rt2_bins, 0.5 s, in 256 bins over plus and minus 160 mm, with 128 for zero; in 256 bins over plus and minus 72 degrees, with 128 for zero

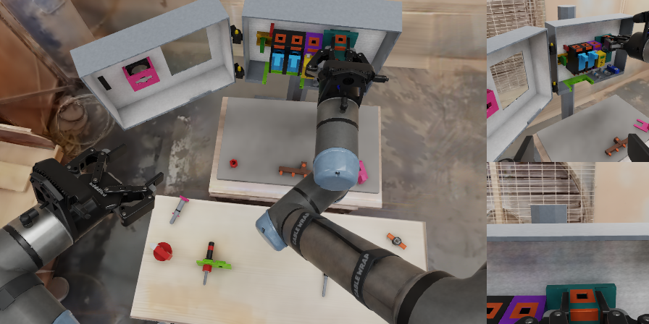R 745 -79 1171, 99 -9 -11, -9 -100 0, 27. L 449 283 1214, 75 -52 -41, -57 -82 1, 87. Camera 247 80 1769, 35 5 -94, 5 -100 -3

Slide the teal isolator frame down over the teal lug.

0 126 127 122 128 128 128 255 128 128 128 128 128 128 2
